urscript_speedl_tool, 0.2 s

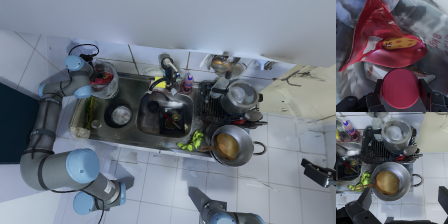R 437 508 1, 5 87 49, 99 1 -12, 88. L -443 956 513, -5 97 25, 95 -3 32, 51. Camera 1312, 0 96 29, 100 0 0

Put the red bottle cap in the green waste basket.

speedl(in_tool([0.000, 0.000, 0.000, 0.00, 0.00, 0.00]), a=5) # right
rq_move(0) # right
speedl(in_tool([-0.011, -0.001, 0.042, 0.00, 0.00, 0.00]), a=5) # left
rq_move(224) # left
